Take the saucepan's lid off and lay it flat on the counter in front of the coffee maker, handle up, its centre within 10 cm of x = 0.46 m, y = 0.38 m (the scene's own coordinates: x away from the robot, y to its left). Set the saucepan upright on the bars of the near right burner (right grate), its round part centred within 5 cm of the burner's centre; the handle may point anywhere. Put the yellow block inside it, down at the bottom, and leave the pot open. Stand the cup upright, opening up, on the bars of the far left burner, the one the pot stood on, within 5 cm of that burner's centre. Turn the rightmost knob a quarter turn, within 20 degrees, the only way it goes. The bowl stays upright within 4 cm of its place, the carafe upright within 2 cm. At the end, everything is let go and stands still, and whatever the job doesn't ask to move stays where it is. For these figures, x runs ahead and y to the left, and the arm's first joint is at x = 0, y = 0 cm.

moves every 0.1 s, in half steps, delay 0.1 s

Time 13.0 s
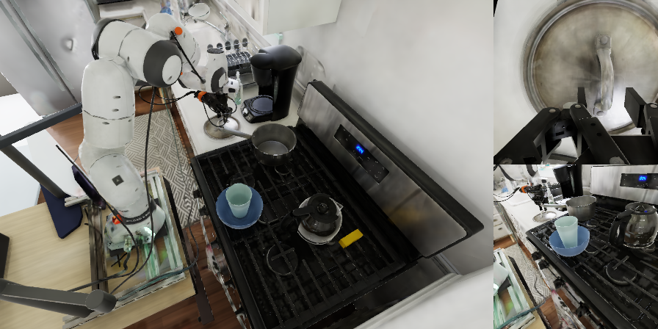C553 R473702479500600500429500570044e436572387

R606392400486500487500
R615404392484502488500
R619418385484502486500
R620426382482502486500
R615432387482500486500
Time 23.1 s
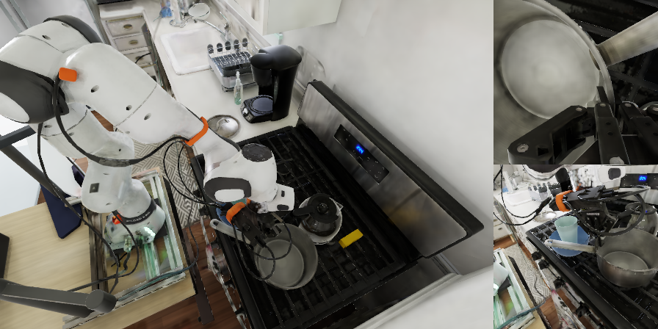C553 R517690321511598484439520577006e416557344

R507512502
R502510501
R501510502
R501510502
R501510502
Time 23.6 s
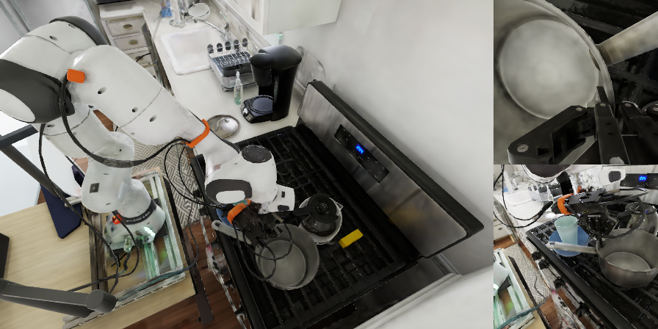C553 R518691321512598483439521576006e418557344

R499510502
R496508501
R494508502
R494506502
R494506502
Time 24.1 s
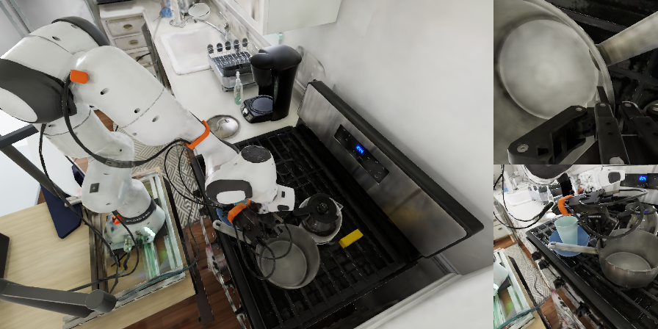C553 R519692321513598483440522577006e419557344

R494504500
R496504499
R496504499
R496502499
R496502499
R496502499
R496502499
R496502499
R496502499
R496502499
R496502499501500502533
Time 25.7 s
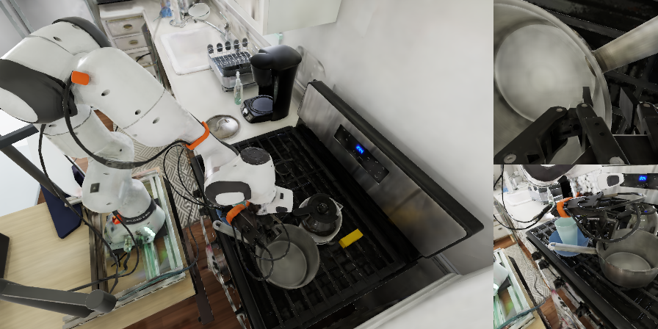C553 R517693321512598483440521577037e419557344

R507494502
R507494502
R504494501
R504496501
R502496501
hold
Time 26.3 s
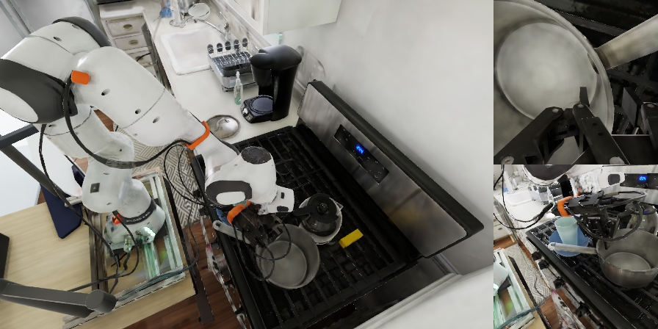C553 R518692321512598483440521577039e419557344

hold
R496474507
R493446512
R499404519502502499500
R503370526504502499500
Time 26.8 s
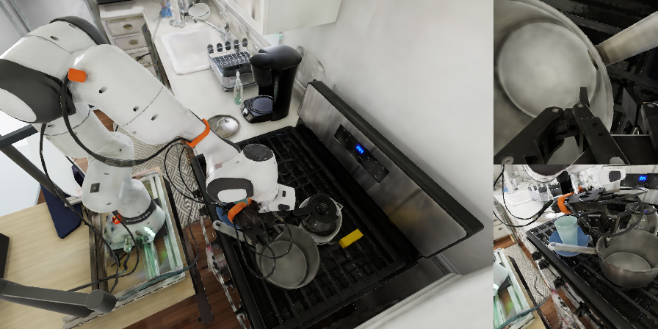C553 R518690322511598482440521577039e417557344

R541362529506504498500
R577368526506504500500
R617398513507506502500
R649428501505506505500
R674460486504508507505
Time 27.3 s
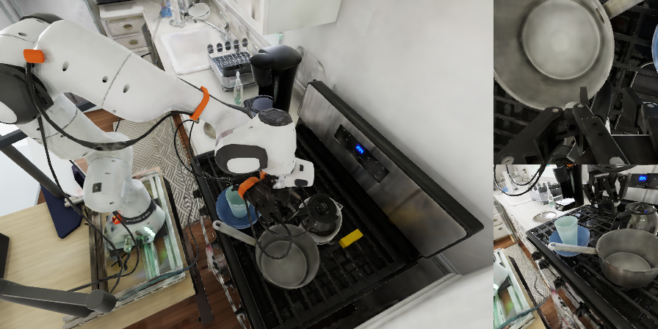C553 R528665327511598487443517580039e411556344

R689486474503508510505
R702506466503510510506
R706516459501510510500
R707528455501510510500
R709534452501510510500
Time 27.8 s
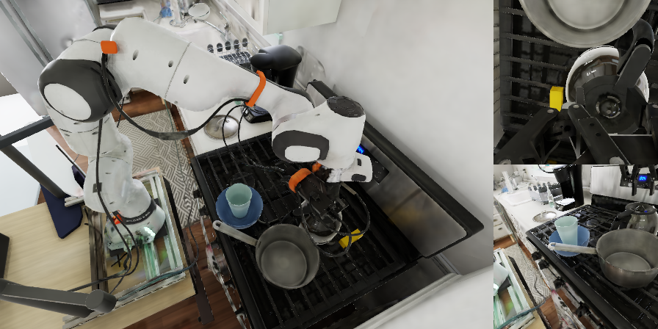C553 R558659328508599492447511584046e437563349

R701556462502508508500
R696574474502508506500
R665598492501506504500
R636614506500506500500
R594608505499506498500
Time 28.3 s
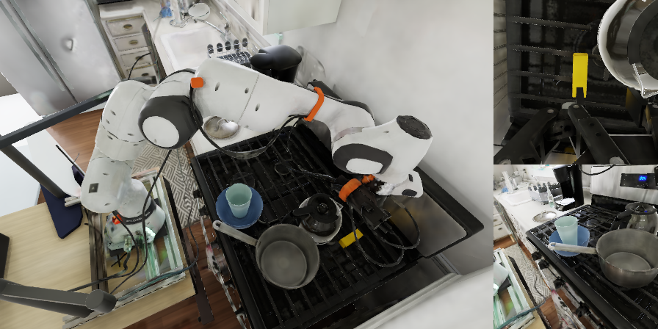C553 R586670328502600495450505586046e466584351

R557604496498508499500
R535568483498508499500
R526534475499508496500
R524512473498508494500
R522502472500508494500
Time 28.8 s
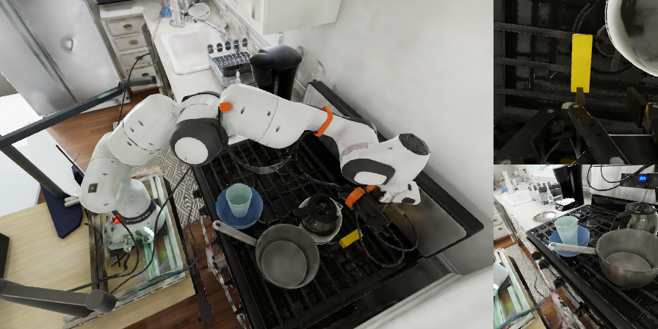C553 R593684331499600495449504586046e476597351

R518504475498508494500
R514508476499508496500
R513510478499508496500
R512510482499506496500
R508508492
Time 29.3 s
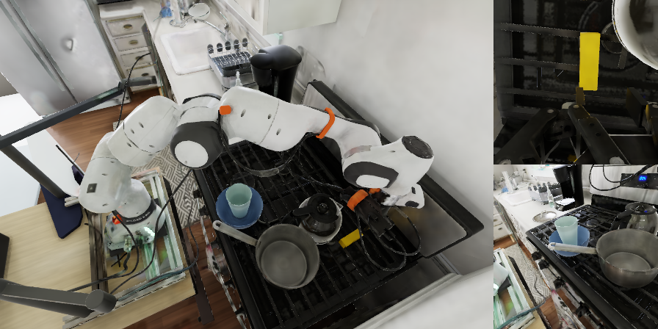C553 R595684329501600496452504588046e476598349

R504504499
R501498502
R499496502
R498496499
R498496499
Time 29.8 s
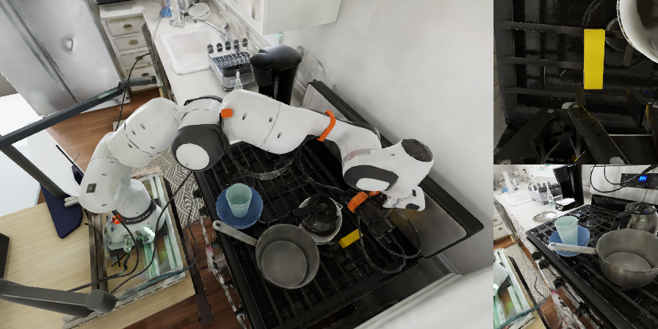C553 R596685328502600496453505588046e477599349

R495498497
R496498499
R496498499
R496498501
R496498501
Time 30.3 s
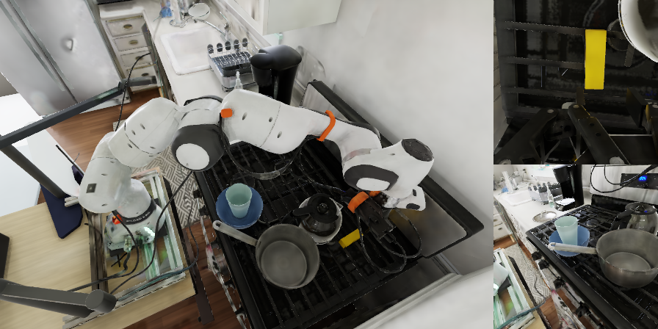C553 R596685328502600495453505588046e477599348

R495528495513500503500
R493558487526500504500
R493596487538500505500
R494622485545500505500
R499614490536498503500
R508594500523496500500
R517556508514494496460
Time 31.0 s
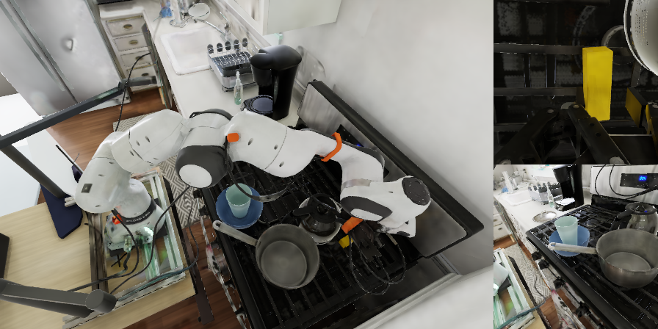C553 R593701325498599513456488589046e479605342

R521524515509494496460
R519504516507494494460
R517496508507496494466
R512500505507496496472
R508504506507496496473
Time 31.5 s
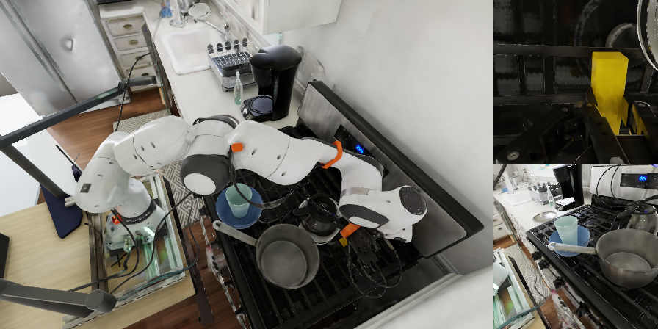C553 R594706326498599515455486588027e481609340

R507504502505496497473
R506504498
R506502498
R504502499
hold
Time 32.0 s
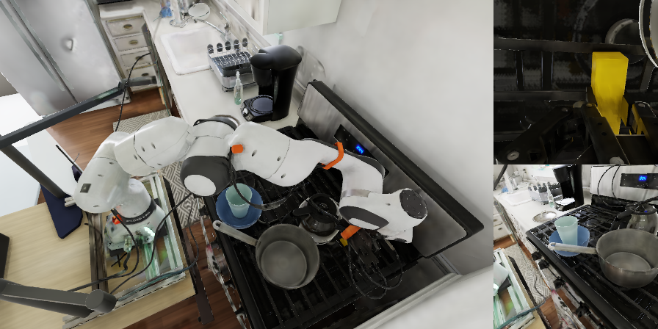C553 R595706326500598517454484587027e481610340

R501472496
R499440490
R498408484
R489384482
R484400486
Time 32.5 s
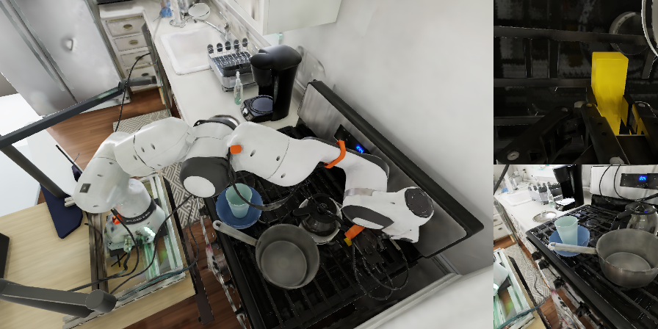C553 R597700325502598518453485587027e481610339

R479424491500500506490
R476458496498500507490
R477482500498500507490
R478492502498500507490
R478494502498500507490
